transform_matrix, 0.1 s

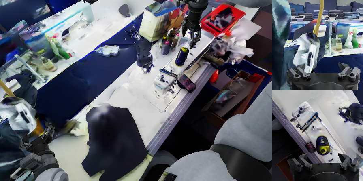R 351 -544 391, -7 -12 -99, 82 -57 1, 86. L 654 204 224, 94 -15 -30, -15 -99 0, 90. Camera 204 14 852, 31 -36 -88, -76 -65 0
right matrix: 0.566 0.821 -0.072 0.351 0.812 -0.571 -0.120 -0.544 -0.139 0.010 -0.990 0.391; gripper: 0.086
left matrix: 0.298 -0.155 0.942 0.654 -0.043 -0.988 -0.149 0.204 0.954 0.004 -0.301 0.224; gripper: 0.090

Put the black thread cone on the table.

right matrix: 0.567 0.819 -0.083 0.350 0.812 -0.573 -0.110 -0.550 -0.138 -0.005 -0.990 0.358; gripper: 0.085
